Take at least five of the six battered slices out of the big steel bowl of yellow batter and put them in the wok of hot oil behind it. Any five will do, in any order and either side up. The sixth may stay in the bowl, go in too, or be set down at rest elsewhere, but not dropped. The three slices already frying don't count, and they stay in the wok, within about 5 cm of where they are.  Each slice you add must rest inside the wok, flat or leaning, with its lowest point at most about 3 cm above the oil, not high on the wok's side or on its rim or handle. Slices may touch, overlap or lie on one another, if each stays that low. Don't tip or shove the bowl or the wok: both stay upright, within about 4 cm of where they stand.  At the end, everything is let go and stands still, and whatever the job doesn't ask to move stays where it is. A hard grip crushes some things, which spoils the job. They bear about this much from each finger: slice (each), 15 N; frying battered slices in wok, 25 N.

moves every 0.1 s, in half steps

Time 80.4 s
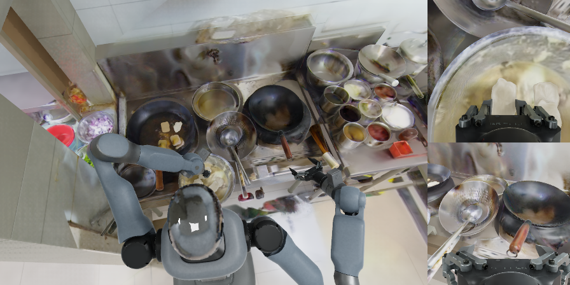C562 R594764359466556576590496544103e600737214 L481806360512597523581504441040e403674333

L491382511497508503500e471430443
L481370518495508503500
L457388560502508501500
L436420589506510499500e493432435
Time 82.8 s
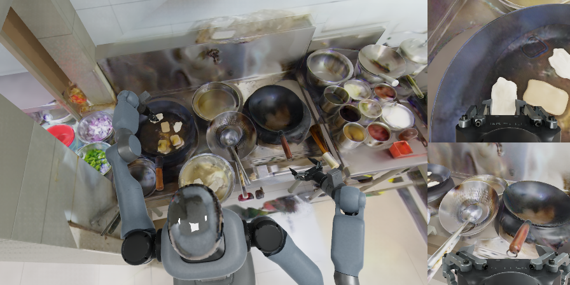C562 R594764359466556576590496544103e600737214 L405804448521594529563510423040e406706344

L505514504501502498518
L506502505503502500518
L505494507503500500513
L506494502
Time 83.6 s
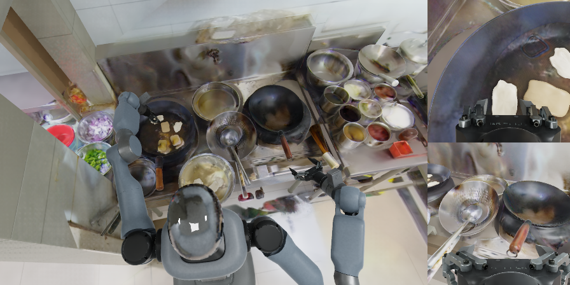C562 R594764359466556576590496544103e600737214 L406805449521593529562510423057e406706344

hold
hold
L508476491
L514454480497500500500
L526418462496500502500
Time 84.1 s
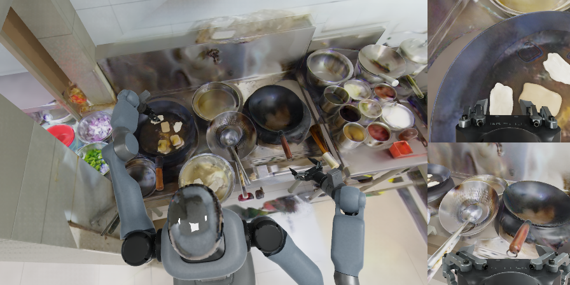C562 R594764359466556576590496544103e600737214 L408798446521593529563510423057e405697342

L534404445495498503500
L554408417495500503511
L567424398493500502511
L579462374489500504508
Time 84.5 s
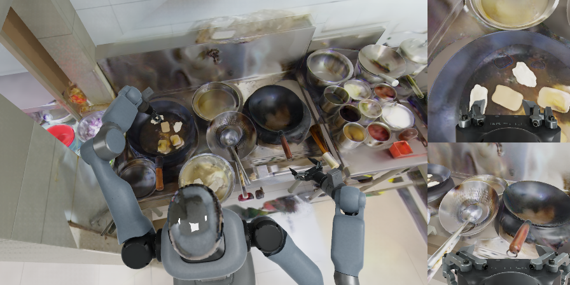C562 R594764359466556576590496544103e600737214 L416780434518594528564510424066e403673332

L584488367489500504500
L589506361489500504500
L584510364492500504500e527426447
L585512363490500502500e540430450
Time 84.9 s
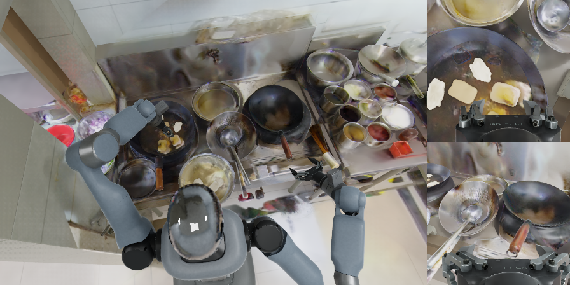C562 R594764359466556576590496544103e600737214 L435778406515596523566508425068e406654319

L579512364491500505500
L577510367492500507500
L581508365492502507500
L580510366492502504500
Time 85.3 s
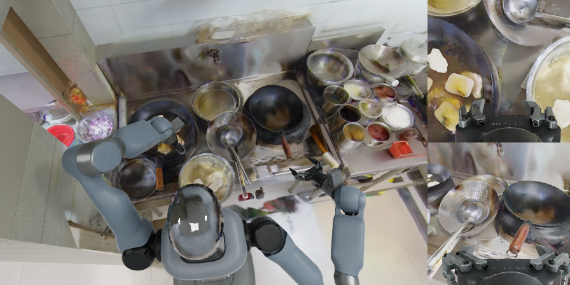C562 R594764359466556576590496544103e600737214 L452780380512598519567506426068e413644310

L577510367492500504500
L573516368492500507500e552468470
L570524372491500508500
L545560393493500505500
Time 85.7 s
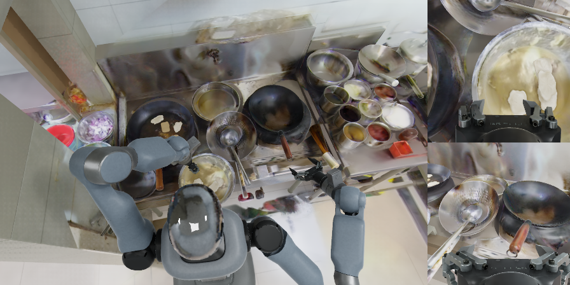C562 R594764359466556576590496544103e600737214 L467784356509599514568505427068e422639306

L523588418e504534552
L501586442e473550568
L496568463
L496534486
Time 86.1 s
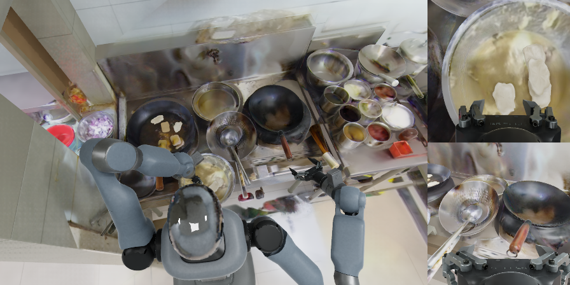C562 R594764359466556576590496544103e600737214 L469797347508599514568505426068e421646315

L496512492e487512513
Le488508506
hold
hold
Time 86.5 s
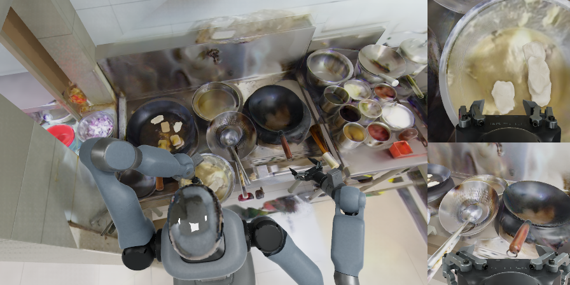C562 R594764359466556576590496544103e600737214 L468799346508599513568504426068e420648317

hold
L499524502500500500495
L502546501500498500495
L502560501499496502495e479562558
L503564503499494502500e467576563
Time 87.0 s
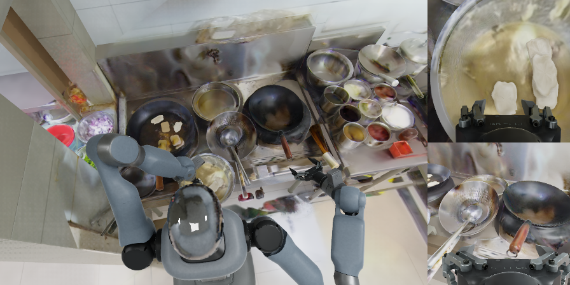C562 R594764359466556576590496544103e600737214 L468808347507599514569505428063e419655324

L507552501
L506534502
L502524507500500500495e466546524
L499524504500500500495e450554524
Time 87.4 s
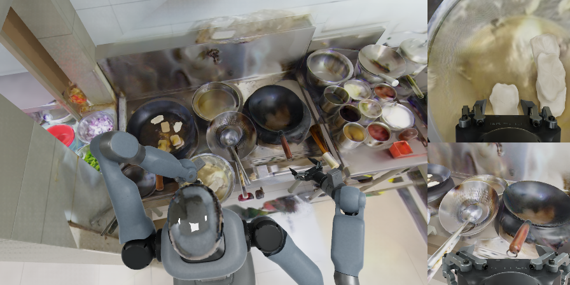C562 R594764359466556576590496544103e600737214 L469815347507599513569505428060e414665331

L503514500500498497492
L503504500500500500492
L502500501500500500492
L500500500500500500492
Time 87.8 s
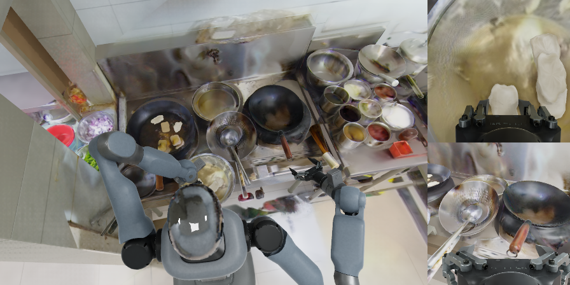C562 R594764359466556576590496544103e600737214 L469816347507599513569504428050e411668332

L500500500500500500492
L499500502500500500492
L499500502500500500492
L499500502500500500492
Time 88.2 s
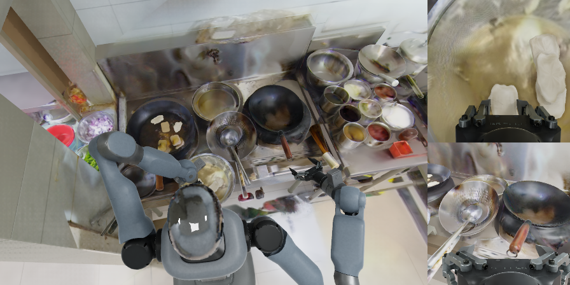C562 R594764359466556576590496544103e600737214 L470816347508599513569504428045e411668332

L499500502500500500495
L499478502500500500495
L500456500500500500506
L507422503501498498500
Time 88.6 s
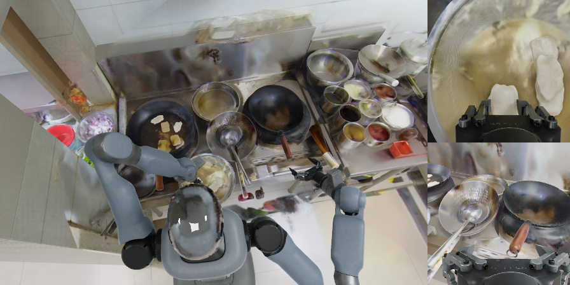C562 R594764359466556576590496544103e600737214 L469810347507599513570504429045e409663328

L510404503501496498500e473444445
L502380520503496500500e471432425
L489370530503496500500
L457394563504492498500
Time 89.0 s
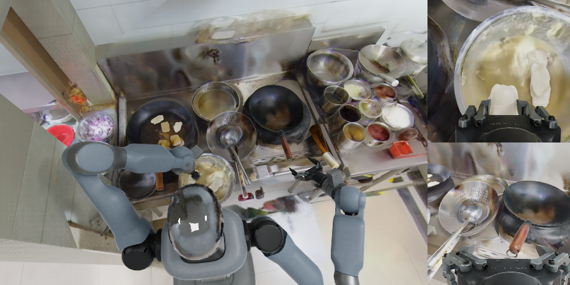C562 R594764359466556576590496544103e600737214 L467787351506599513572504431045e404651314

L425426586503490500500e483456432
L401460595501490498500e515458453
L393476601504490501500
L388490597502490501500
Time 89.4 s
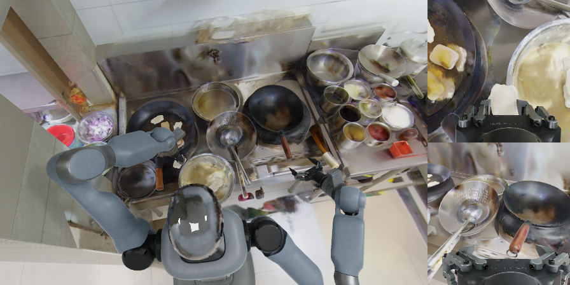C562 R594764359466556576590496544103e600737214 L447780369506599513576504435045e401647307

L395492598501490498500e508504512
L391492600502490501500e512508520
L388490600502492501500
L392504598503490500500
